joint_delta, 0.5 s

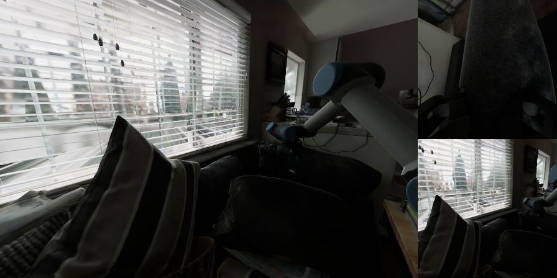R joints -223 -40 79 -125 -142 153, 485 -534 506, -57 -55 -61, 1 74 -67, 45. Camera 305 622 826, 66 -72 -21, -74 -67 -3

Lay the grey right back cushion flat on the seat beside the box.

R522481546498499543501
